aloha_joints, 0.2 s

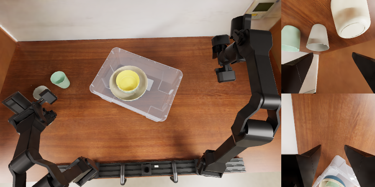R joints -9 111 109 -72 0 77, 424 -313 215, 29 -5 -96, -96 -8 -28, 50. L joints 40 83 41 0 -5 176, 291 508 128, 52 54 -67, -72 70 1, 85. Camera 66 28 794, 36 -1 -93, -3 -100 0
[0.694, 1.453, 0.723, -0.006, -0.083, 3.075, 0.99, -0.152, 1.937, 1.911, -1.254, 0.006, 1.343, 0.58]

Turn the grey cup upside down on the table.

[0.631, 1.602, 0.927, -0.194, -0.074, 3.066, 1.00, -0.152, 1.937, 1.911, -1.254, 0.006, 1.343, 0.57]
